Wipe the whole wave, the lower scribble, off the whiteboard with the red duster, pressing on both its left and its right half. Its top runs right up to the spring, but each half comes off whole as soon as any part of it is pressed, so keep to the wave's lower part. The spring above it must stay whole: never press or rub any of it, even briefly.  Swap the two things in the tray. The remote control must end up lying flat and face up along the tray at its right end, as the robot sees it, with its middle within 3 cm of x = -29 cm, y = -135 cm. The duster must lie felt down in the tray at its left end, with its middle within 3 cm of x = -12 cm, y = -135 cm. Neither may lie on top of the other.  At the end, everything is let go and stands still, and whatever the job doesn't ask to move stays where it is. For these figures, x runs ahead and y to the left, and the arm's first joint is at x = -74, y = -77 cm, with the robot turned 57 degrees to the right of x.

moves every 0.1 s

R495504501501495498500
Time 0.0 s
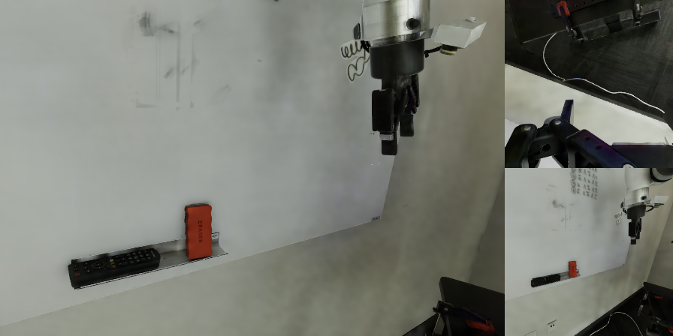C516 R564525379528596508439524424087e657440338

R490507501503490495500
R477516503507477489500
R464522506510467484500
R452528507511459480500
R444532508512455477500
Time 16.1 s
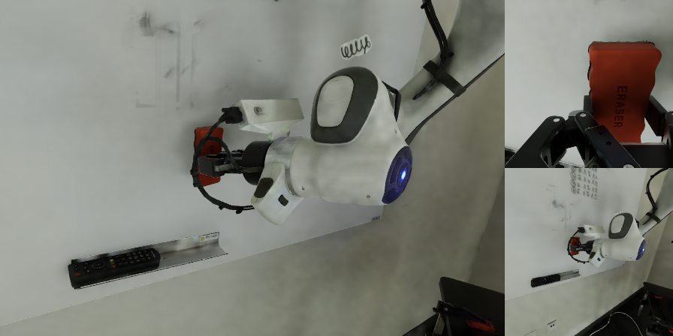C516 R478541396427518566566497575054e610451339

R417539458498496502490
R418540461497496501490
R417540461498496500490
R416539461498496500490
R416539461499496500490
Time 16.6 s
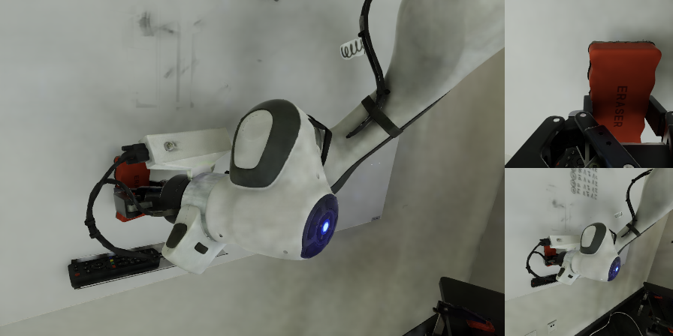C516 R449553377422518560561499579054e590468332

R419538465499497500490
R422538471499497500490
R429537481
R435535489
R447535498
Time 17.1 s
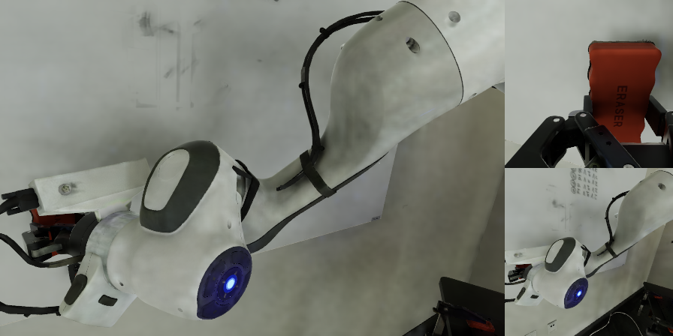C516 R425563363420518557557498582054e576491331

R456535502
R470536507
R480537510
R488536512
R493535513
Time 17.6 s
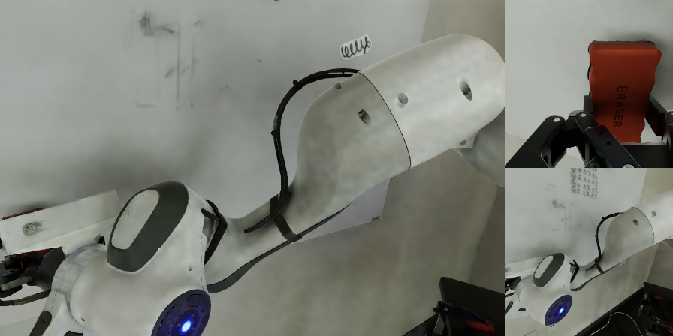C516 R417575362419518556557498582054e570508334

R496529513498502500490
R497523513498502500490
R498515512497503500490
R499509511497503501490
R499506511497503500490
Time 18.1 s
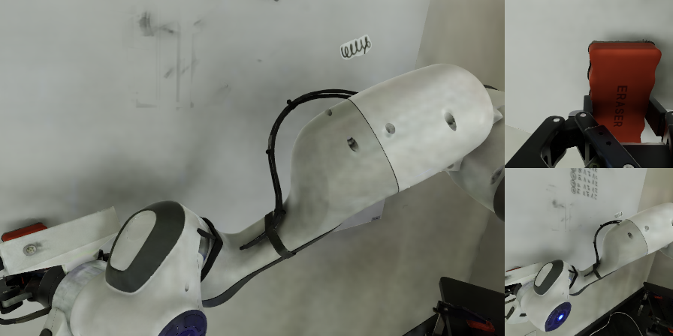C516 R416581363419517556556498583054e569514335

R500505511498503500490
R501506512498503500490
R501507512498503500490
R501506511498503500490
R501504508
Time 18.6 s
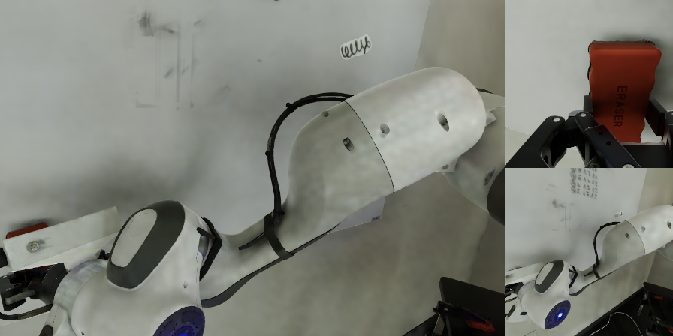C516 R416582365420519557557499582054e569514336

R500501504
hold
R500499498
R501499498
hold
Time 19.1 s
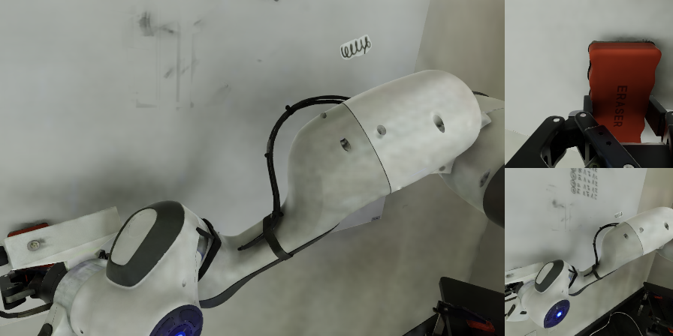C516 R416582366420519557558500581054e569515337

hold
hold
R504499502501502500490
R507500504501504500490
R516501510500510500490
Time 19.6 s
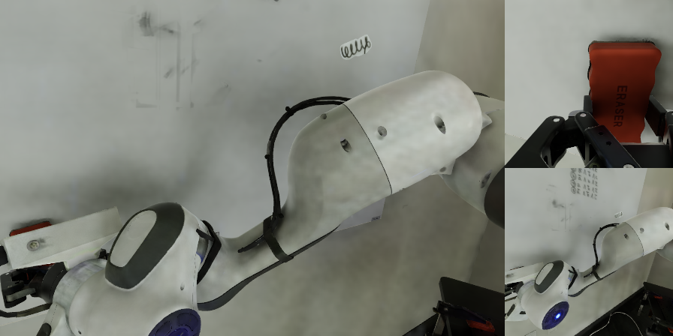C516 R416582366421518559560500580054e569515337

R524502514500515499490
R531502518500520499490
R535500519500522498490
R538499521500520498490
R540498522499517498490
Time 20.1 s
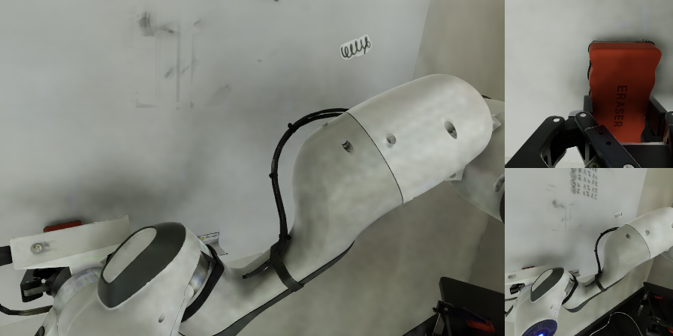C516 R425583373438517576577500563054e569515334

R542497525499511499490
R545495526499507499490
R549496528498504500490
R553496529
R553496528
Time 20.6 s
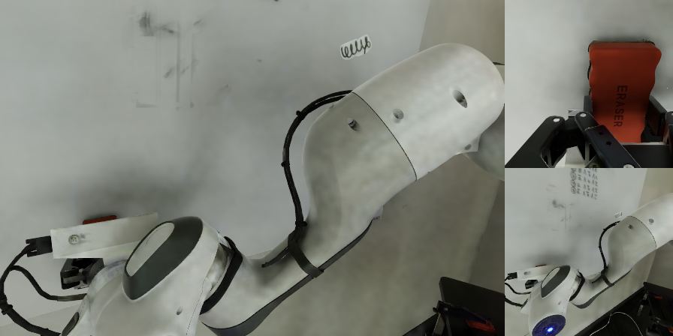C516 R438584383447517583584498554054e571505333

R552496527
R544496521
R537496515498498500490
R526496508497497500490
R517496503497497501490
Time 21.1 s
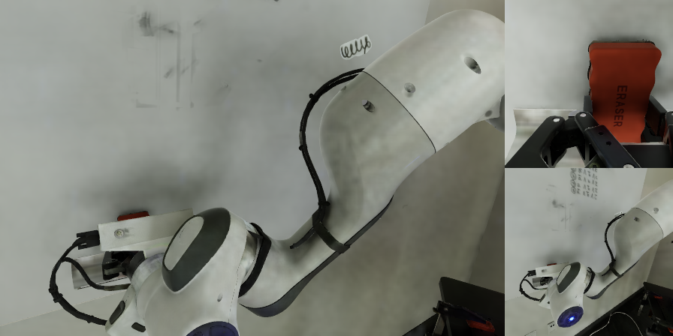C516 R449584390448517584585497553054e574496333

R511495500497497502490
R507495499497497502490
R505495499497497502490
R505495500497497502490
R505496500498497501490
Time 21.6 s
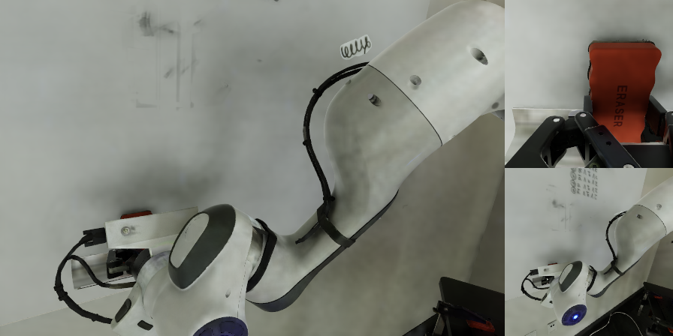C516 R451583390447518583584498554054e574493333

R505497501
R504499500
R502501500
hold
R499502499
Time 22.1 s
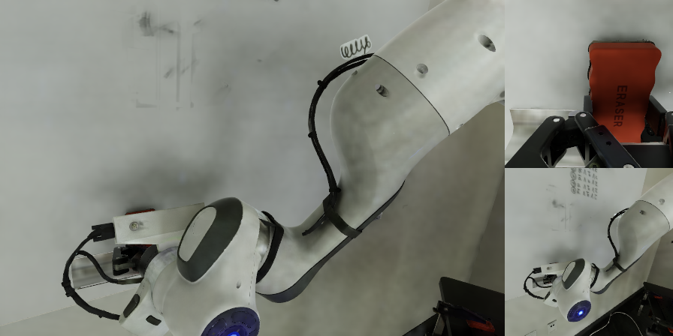C516 R452583390446519582583499555054e575490333

R498501500
R498501500
R498501501
R498500501
R498501501
R498501500
R498501500
R497499497498501502490
R496497495496502503490
R494494489489506506490
R493493484481510509490
R492496482471516514490
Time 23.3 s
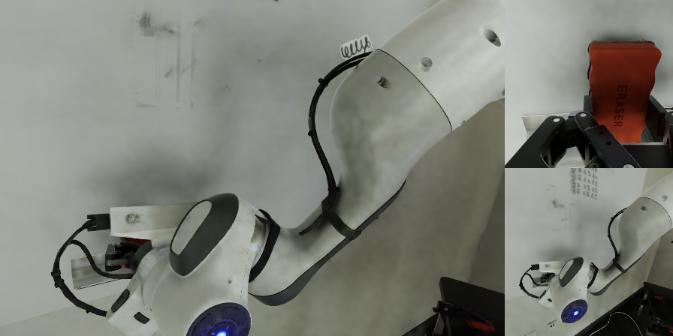C516 R451581388448521582585507552054e576490333

R492497484463519517490
R492500488458522519490
R492502492456523521490
R492503492454524521490
R492504490454524522490
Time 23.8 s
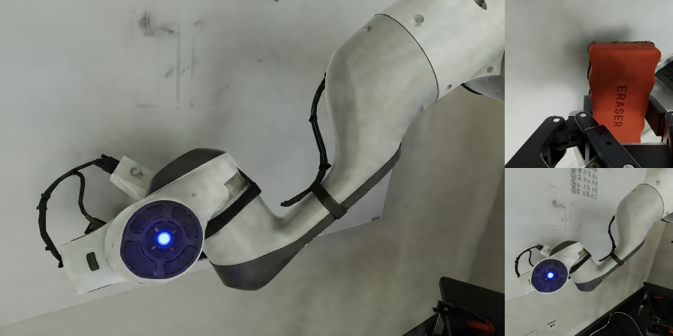C516 R447581382461552576586550510054e576488341

R492504488454524522490
R492504486454523522490
R492507486454523522490
R493510487455523522490
R494517491459521519490
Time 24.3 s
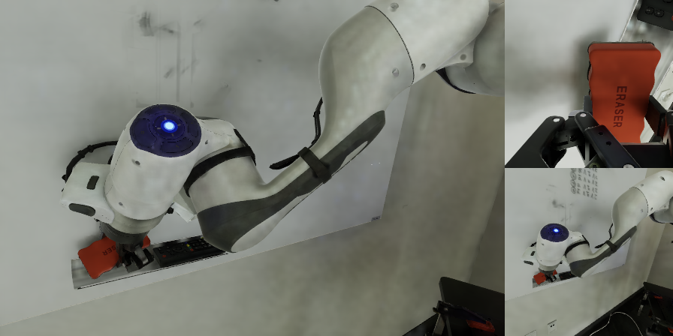C516 R443583379459576550563563455054e577486352

R496524494463519516490
R499527495473514511490
R499528494481509507490
R500523492489505503490
R500517491493503501490
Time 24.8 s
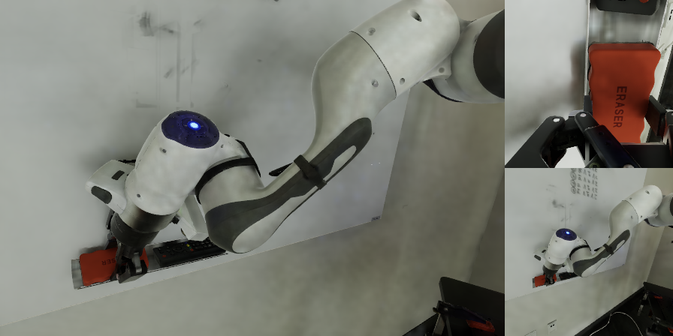C516 R442591379454582535547556431054e577488359

R499509492495502500490
R499507492496501500490
R499507492496500499490
R499507492496500499490
R499507492497500499490
R499507492497500499490
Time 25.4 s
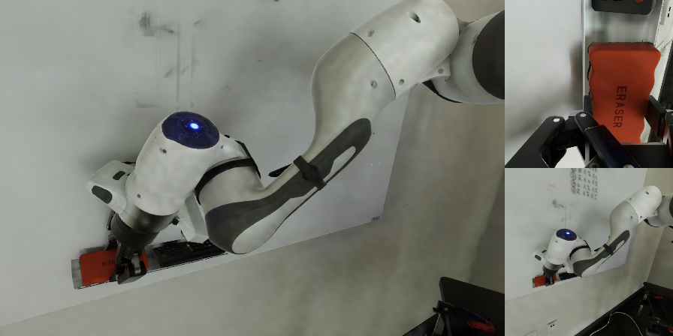C516 R442591379454582534546555430054e576489359

R499507492
R500506493
R500506493
R501506494
R501506494
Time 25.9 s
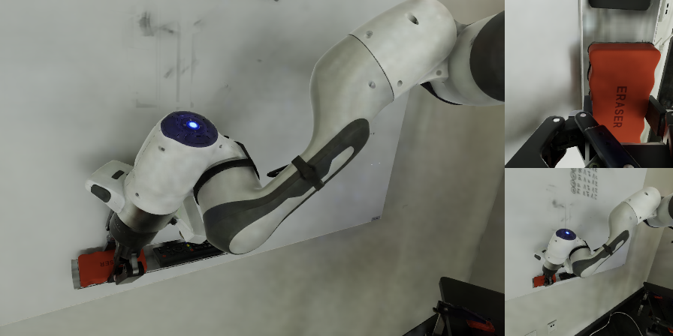C516 R442592379454583533545553428054e576489359

R502505494
R502505494
R502505494
R502505494
R502505494
R502505494
R502505494
R502505494
R502505494500499499514
R502505494500499499512
R502505494500499499512
R502504496500499499506
